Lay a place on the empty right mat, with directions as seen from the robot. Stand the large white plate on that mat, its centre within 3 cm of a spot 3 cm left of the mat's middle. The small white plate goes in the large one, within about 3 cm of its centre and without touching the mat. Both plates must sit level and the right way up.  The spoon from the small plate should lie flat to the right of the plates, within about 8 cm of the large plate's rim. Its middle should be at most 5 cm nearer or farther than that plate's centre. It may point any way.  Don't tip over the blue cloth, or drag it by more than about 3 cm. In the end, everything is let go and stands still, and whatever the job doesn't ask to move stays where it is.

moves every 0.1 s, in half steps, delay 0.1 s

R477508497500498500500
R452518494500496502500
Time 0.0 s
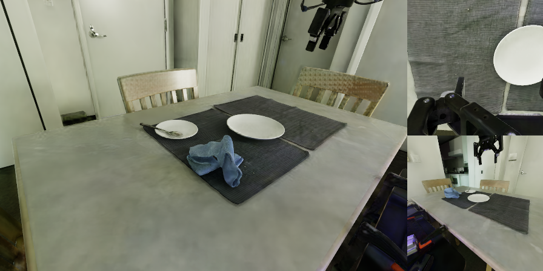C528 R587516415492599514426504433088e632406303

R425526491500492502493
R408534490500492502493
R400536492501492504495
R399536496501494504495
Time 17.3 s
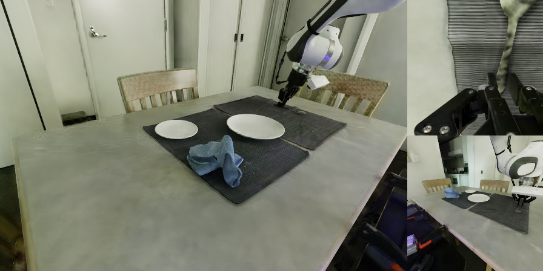C528 R597579480480595524424500435025e624456367

R499498494
R501500494
R501498494
R501498496
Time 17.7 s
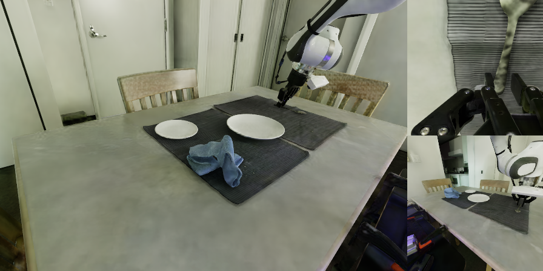C528 R597580480479595524424500435028e624456367

R501498496
hold
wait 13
R502476498
R502450498
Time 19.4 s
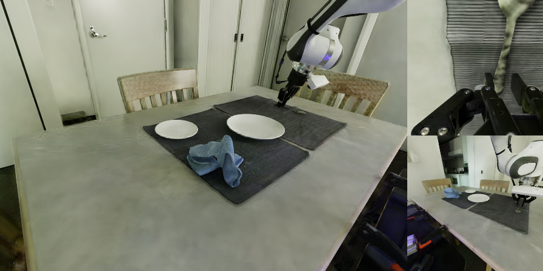C528 R597579480479595523424499435028e624455367

R499426486
R499410474498502500500
R496424452490510512500
R495440438480518522500
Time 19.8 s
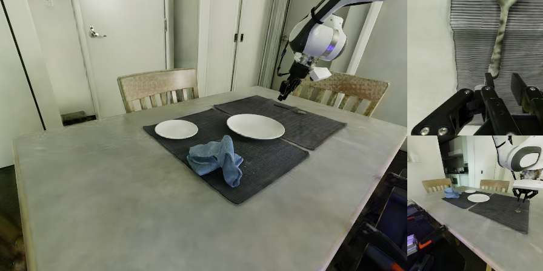C528 R596570479479595523425499434028e625449364

R492466420474526534500
R490482412471528539500
R487492407470530541500
R482496404470528541500
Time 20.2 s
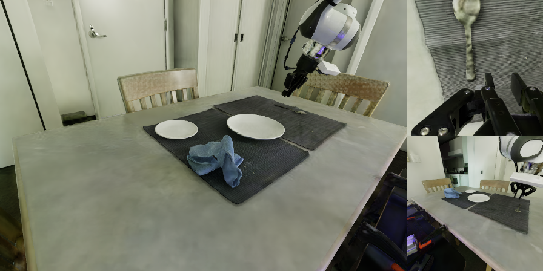C528 R596564468467593514420480443028e630441360

R480496404472528543500
R480494404472526543500
R482492404472528543500
R485490405472528541500
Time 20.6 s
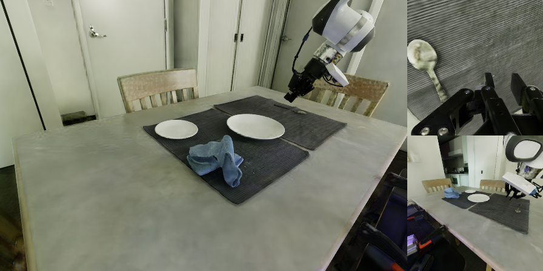C528 R593564453449586505421455458028e637437357

R487490407474528540500
R485490409474528540500
R486492411474528540500
R486492413473528538500
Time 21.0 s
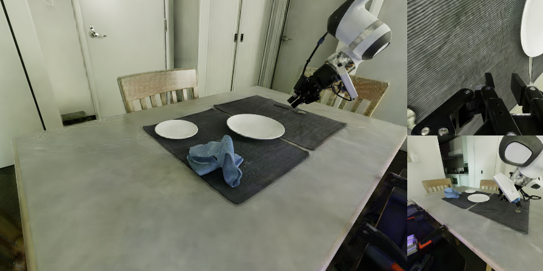C528 R590564439433574499428435476028e644434354

R487498415471528539500
R485500417471530539500
R483508426479524529500
R484512440489518517500
